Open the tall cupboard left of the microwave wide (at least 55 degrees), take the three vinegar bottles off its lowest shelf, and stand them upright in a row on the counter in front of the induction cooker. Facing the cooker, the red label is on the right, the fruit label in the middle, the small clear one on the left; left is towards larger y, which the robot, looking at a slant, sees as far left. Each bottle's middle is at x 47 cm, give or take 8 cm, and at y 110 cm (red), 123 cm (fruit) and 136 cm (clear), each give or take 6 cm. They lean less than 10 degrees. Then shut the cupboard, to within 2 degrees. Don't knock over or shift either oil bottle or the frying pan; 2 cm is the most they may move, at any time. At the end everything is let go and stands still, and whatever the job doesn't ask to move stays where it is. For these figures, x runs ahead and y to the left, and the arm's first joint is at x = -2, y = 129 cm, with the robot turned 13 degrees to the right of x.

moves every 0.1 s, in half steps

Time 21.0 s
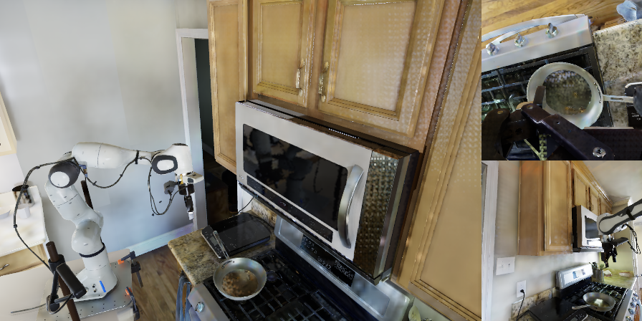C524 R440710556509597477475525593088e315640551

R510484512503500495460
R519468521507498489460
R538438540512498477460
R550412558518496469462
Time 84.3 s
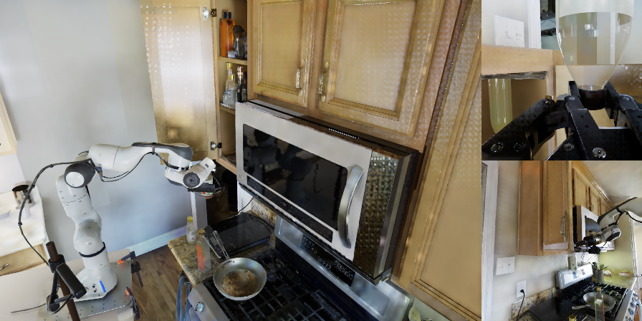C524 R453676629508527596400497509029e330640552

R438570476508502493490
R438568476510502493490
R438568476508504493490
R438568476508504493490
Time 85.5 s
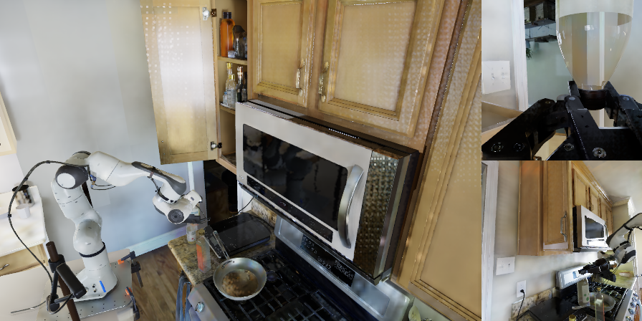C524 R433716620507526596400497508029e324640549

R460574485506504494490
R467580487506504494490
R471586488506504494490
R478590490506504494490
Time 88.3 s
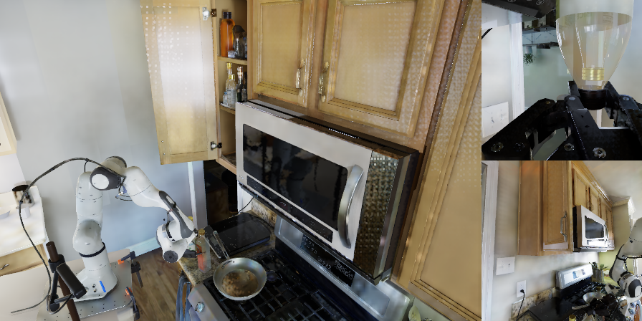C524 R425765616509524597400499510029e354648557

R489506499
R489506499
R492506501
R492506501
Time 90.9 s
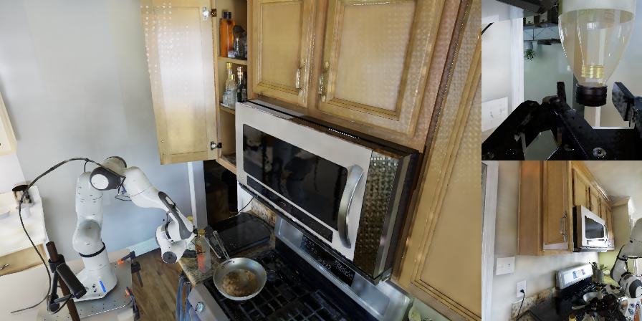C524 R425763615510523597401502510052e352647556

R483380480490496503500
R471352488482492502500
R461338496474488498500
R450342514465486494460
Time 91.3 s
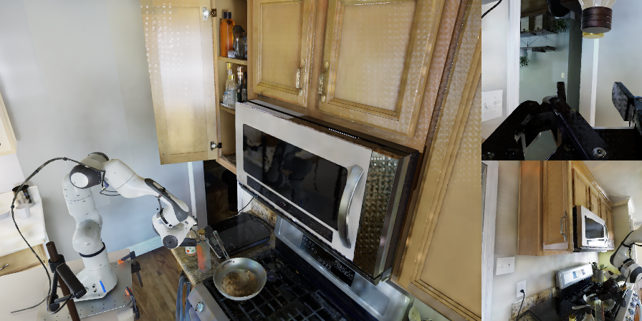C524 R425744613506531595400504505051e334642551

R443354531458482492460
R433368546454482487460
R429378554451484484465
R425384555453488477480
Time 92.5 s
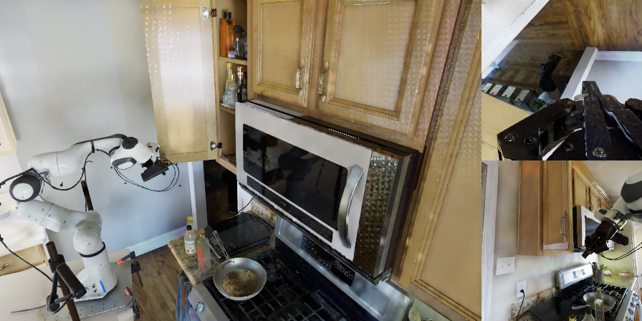C524 R392687636525576560412544482000e270656543

R408400554463510463500
R413400555464510465500
R418400553462512466500
R435398554461512464500
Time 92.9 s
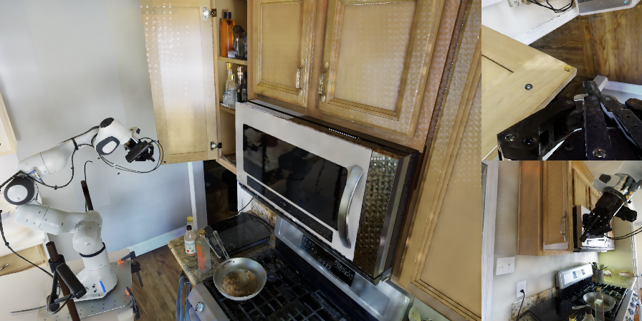C524 R377671645544577546422558476000e260664546

R448394554461514464500
R474392557463514463500
R493390557465516463500
R533390557467518462500
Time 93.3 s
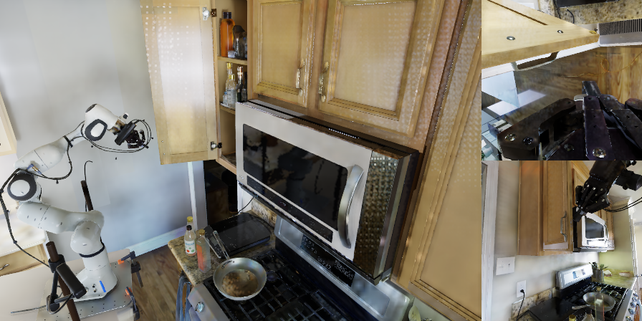C524 R370655654564571530436570469000e258666556

R566392561470518463500
R597400553475516466500
R618404547478514471500
R615418518485510478500
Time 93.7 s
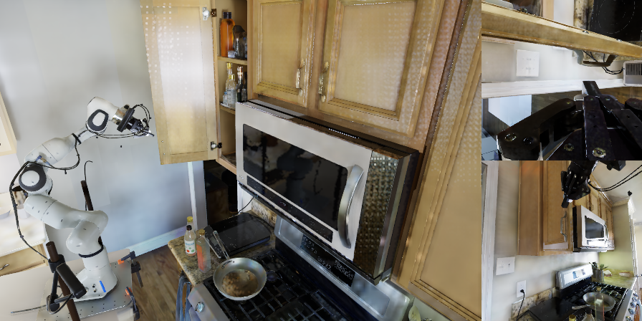C524 R380641661580558514450578463000e262665570

R601430493488508483500
R573454464493504492500
R550472444
R536486430
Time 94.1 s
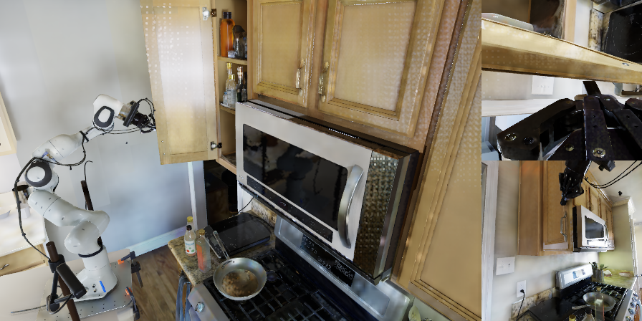C524 R390634657584553509454580463000e266663574

R535494418
R537504404
R539508397
R543512396
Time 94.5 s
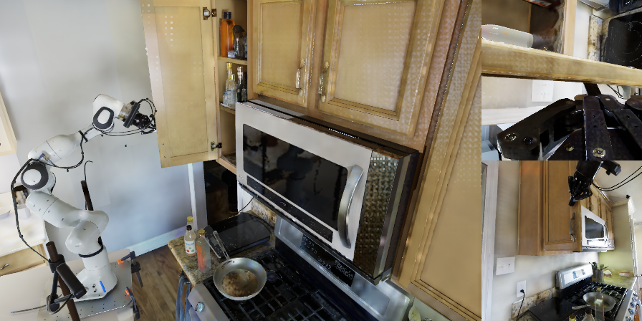C524 R394632647584553510453580463000e266661570

R545512396
R547512397
R550514400
R553514403
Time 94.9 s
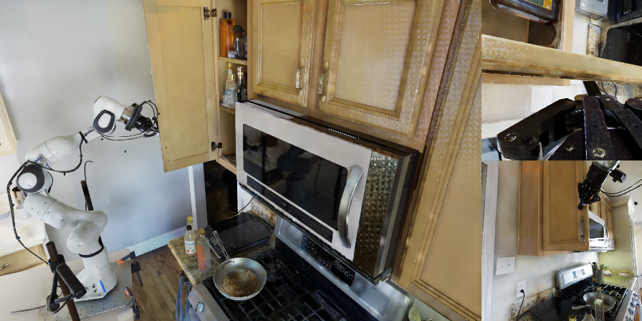C524 R401632632584554511453580463000e265661564

R556514407
R560514410
R563514415
R569516421
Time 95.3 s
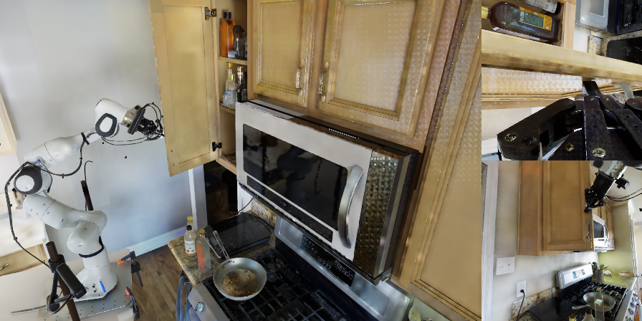C524 R409631619584553510454581463000e266660561

R576516428
R583518438497496503500
R591518444497494505500
R598518452497494505500
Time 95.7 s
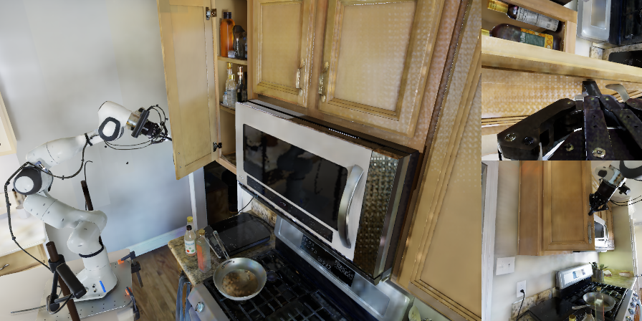C524 R418631609585552509455581464000e268657559

R601518455496494508500
R606518462496494508500
R609516466495496506500
R611512473497496505500
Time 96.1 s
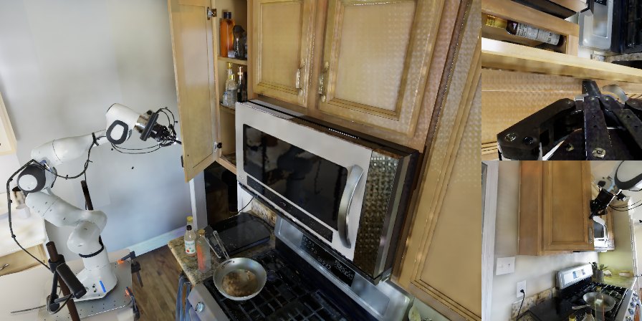C524 R430632601585552509454581463000e275653558

R614510476497496505500
R618508482497494505500
R620506483495496506500
R624506488495496506500
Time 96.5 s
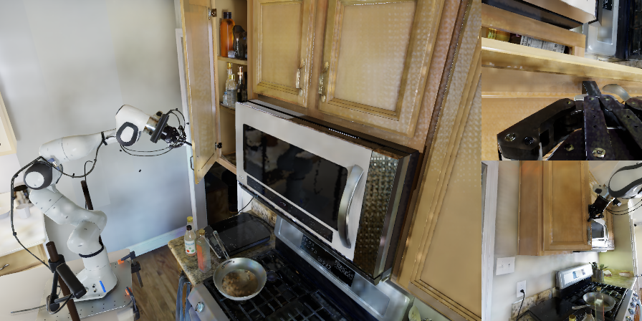C524 R441633597585552510455581463000e282648558

R625506492495496506500
R628506495497496505500
R631506496497498505500
R632508500
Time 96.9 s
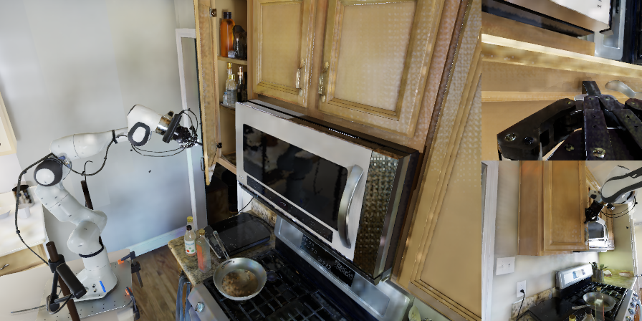C524 R456632595584553511454581463000e296643557

R632508506495498504500
R632508513
R632508519
R631508523
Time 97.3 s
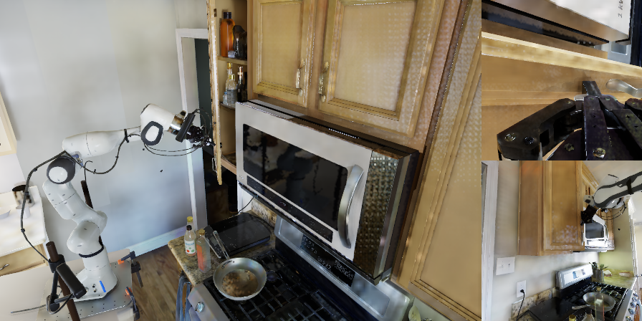C524 R469632596584553510454580462000e308641558

R628510527
R603510522
R595512522
R586512519
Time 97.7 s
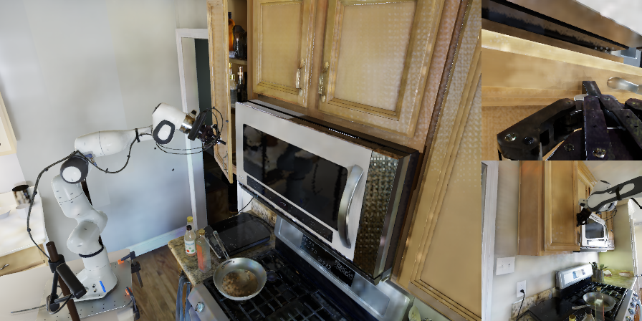C524 R482632599584553511455580460000e322640558

R579512519
R572514515
R565516513502504506500
R558520511502504506500
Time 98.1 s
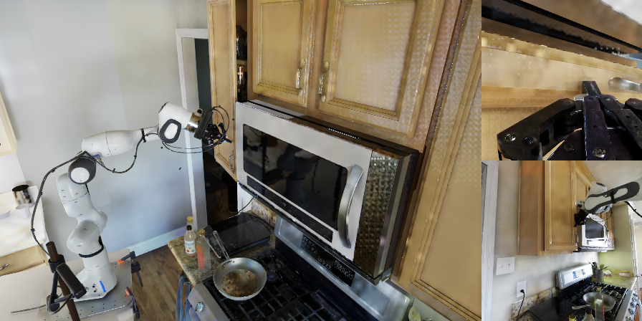C524 R489631601585552511456581460000e329641558

R551520509502504506500
R549522510500504506500
R547522508500504506500
R547524508501504508500
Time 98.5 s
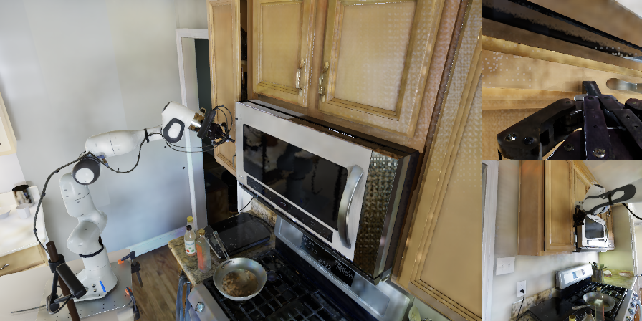C524 R492631602585552511456581460000e333641558

R542524508502504508500
R538524507502504506500
R533524504500502506500
R529526505500502506500
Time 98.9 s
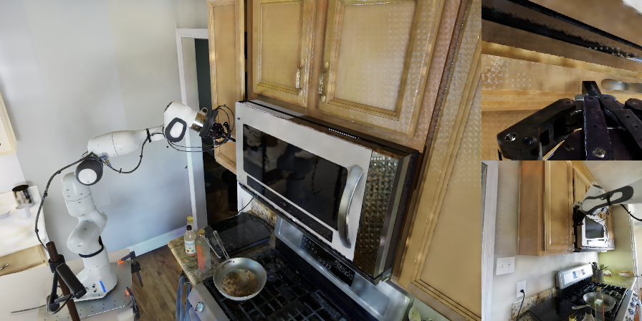C524 R494630602585552511456581461000e335642558

R527526504500502506500
R525526505500502506500
R525522505500502506500
R518516503
